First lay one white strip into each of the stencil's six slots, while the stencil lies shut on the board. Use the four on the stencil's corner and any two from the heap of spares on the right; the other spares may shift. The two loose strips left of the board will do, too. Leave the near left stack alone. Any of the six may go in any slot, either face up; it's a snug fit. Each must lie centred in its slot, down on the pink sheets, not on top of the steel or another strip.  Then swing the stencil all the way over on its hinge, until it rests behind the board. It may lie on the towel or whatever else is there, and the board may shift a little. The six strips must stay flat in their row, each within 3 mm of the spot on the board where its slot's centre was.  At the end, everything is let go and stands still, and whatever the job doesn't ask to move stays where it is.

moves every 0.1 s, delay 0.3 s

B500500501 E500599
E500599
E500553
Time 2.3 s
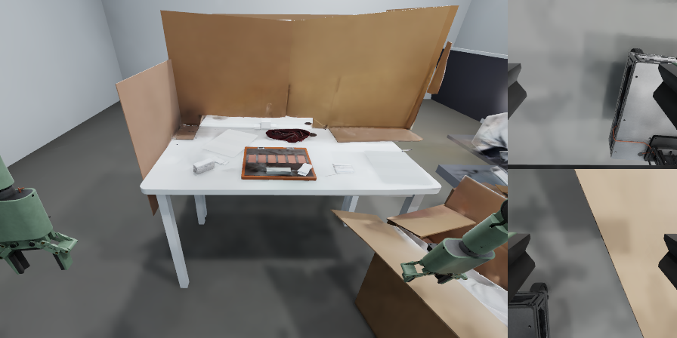C532 R619650348500596527600501495076e635633286 L390619333502600492600498509077e348596319 E500537

E500511
hold
R500493500e500493500 L500493500e500493500
R500486500e500486500 L500486500e500486500
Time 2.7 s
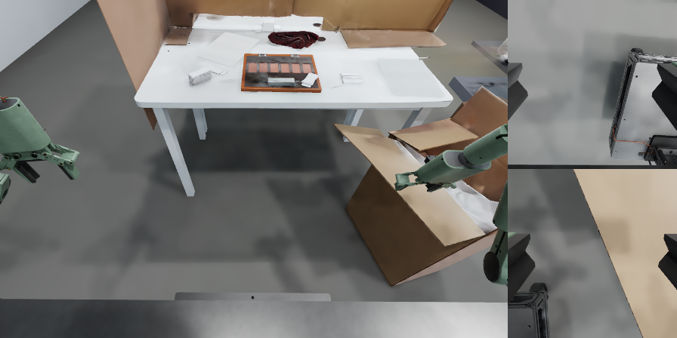C551 R619648349500596527600501496076e635630288 L389617332502600492599498510077e348594318 E500551

R500484501e499481496 L500484501e501484498
R500482500e499479495 L501482500e501481498
R500482500e499481498 L500482500e500482499
R500482500e499482500 L500482500e500482500
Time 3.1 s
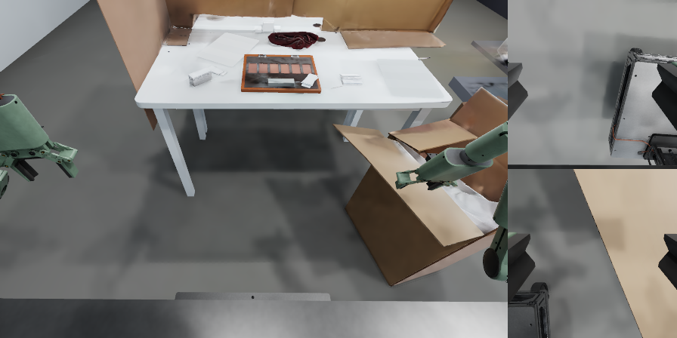C552 R619645350500596527600501496076e635628289 L389614332502600492599499510077e348591318 E500552

R499483500e499481496 L500483500e501483498
R500482499e499479495 L500482500e501482498
R500482500e500481498 L500482500e501482499
R500482500e500482500 L501482500e500482500
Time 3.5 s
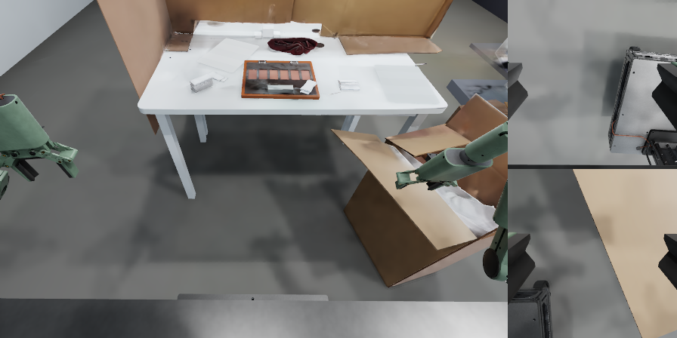C552 R617646348500596527600501496076e634629287 L388615332502600492599498510077e347592318 E500552

R500483500e499481495 L501483500e501483498
R499481500e498479496 L500482500e501482497
R500482500e499481498 L500482500e500482499
R500482500e500482499 L500482500e500482500
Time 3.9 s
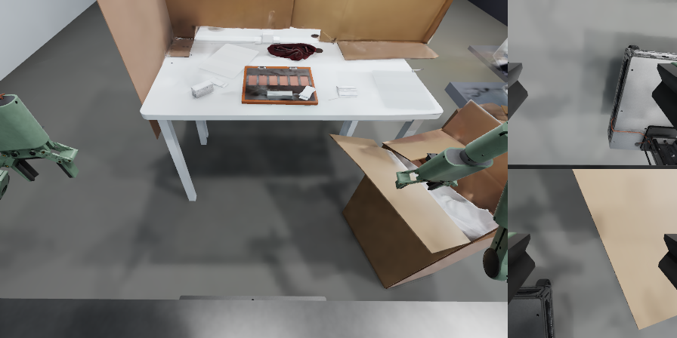C552 R615645348500596527600501496076e632628287 L386613331502600492599499510077e345591317 E500552

R500483501e499481496 L500483500e501483498
R500482500e499479495 L500481500e501481498
R500482500e500481498 L500482500e500482499
R500483500e500482500 L500483500e500482500
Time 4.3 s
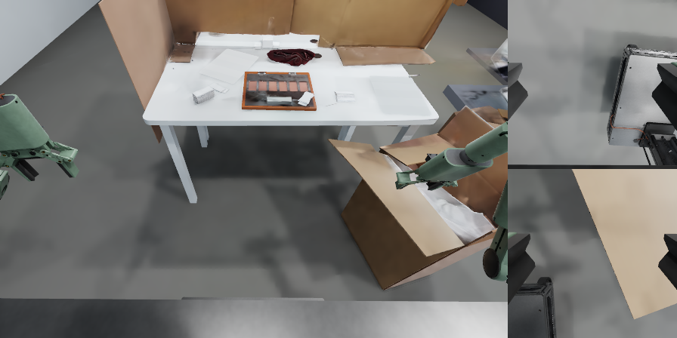C552 R620646350500596527600501496076e637630289 L391615334502600492599498510077e350593320 E500552

R500483501e499481495 L501483500e501483498
R499481500e499479496 L501481500e501481498
R499482500e499481498 L500482500e501482499
R500484500e498481494 L500484500e502484497
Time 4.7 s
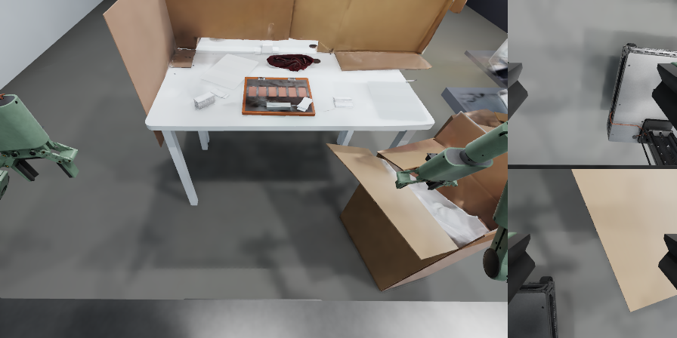C552 R615644348500596527600501496076e631627287 L386613331502600492599498510077e344590317 E500552

R500482500e499479494 L500482500e501482497
R500482500e499480497 L500482500e500481499
R500482500e500482499 L500482500e500482500
R500483500e499481495 L500483501e501483498
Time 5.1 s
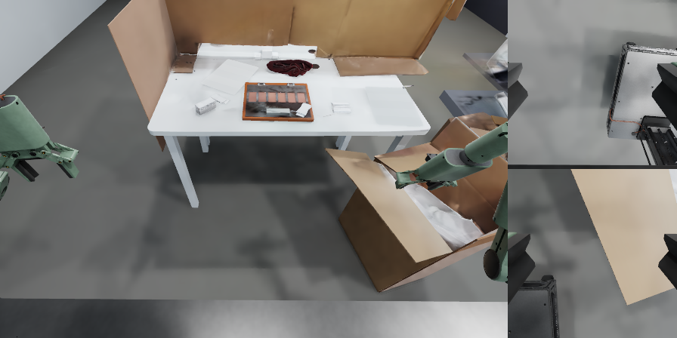C552 R619647346500596527600501495076e635630284 L390616331502600492600499509077e348593317 E500552

R500482500e499479495 L501481500e501481498
R500482500e499481498 L500482500e501482499
R500482500e500482500 L500482500e500482500
R499484500e499481496 L501483500e501483498
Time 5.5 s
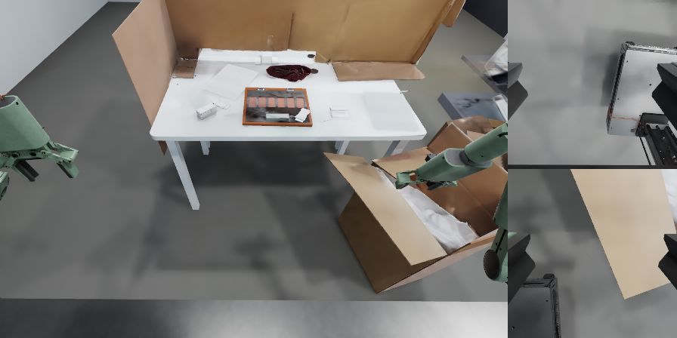C552 R615644349500596527600501496076e632627288 L386613334502600492600499510077e344590320 E500552

R500482500e499480496 L500482500e501482498
R500482500e499481499 L499482500e500482499
R499483501e498481495 L501484500e501483497
R500482500e499479495 L500482500e501481497
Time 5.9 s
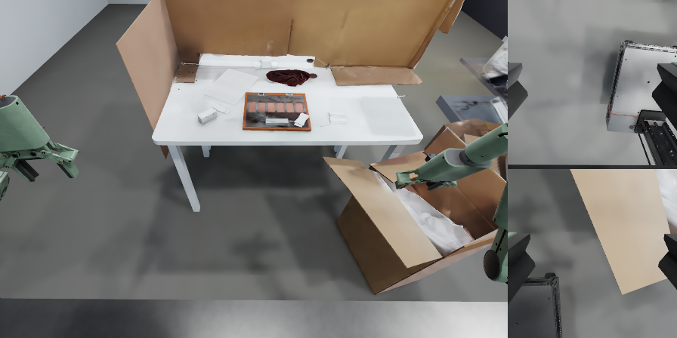C551 R618646349500596527600501496076e635628288 L389614332503600492599498510077e347591317 E500552

R500487499e500486497 L500487500e501487499
R500494500e500494499 L501494500e501494500
Re499498499 Le501499499
Re499498498 Le500500499
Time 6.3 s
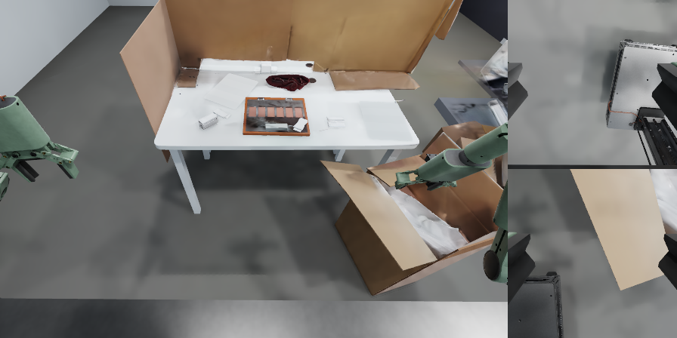C552 R615650349500596527600501495076e630633288 L385619335502600492600499509077e343597321 E500552

Re500498498 Le500500498
Re500498498 Le500500498
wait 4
L501500500e500499500
L505500501500503500500e501498502
L511499503501507499500e503496504
L517500504502510498500e504495506
L522500505502513498500e506493508
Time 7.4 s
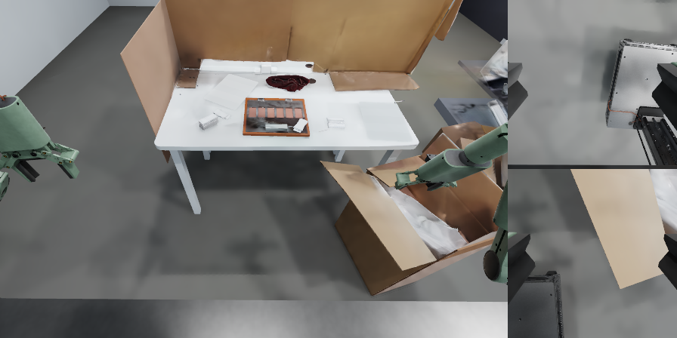C552 R615651349500596527600501495076e630634288 L386620335502600492600498508077e344597321 E500552

L527500506502515498500e508491511
L532501506502518498500e509490512
L535501505502521497500e511488513
L538501505503522497500e512487514
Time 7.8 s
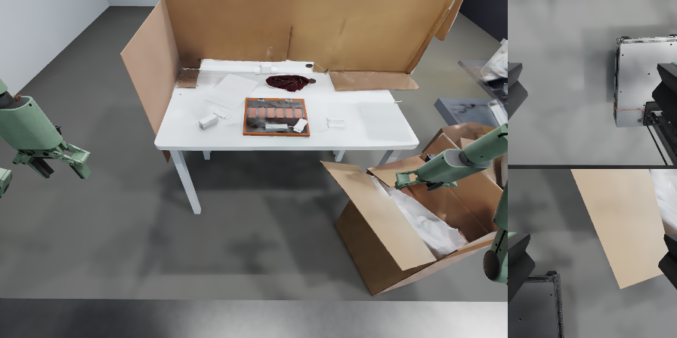C552 R615651349500596527600501495076e630634288 L394620336504600494600496491077e346594324 E500552

L541503504503524497500e513485515
L544504502503526497500e514483516
L543505500504528498500e516481517
L544506498504529498500e517480516
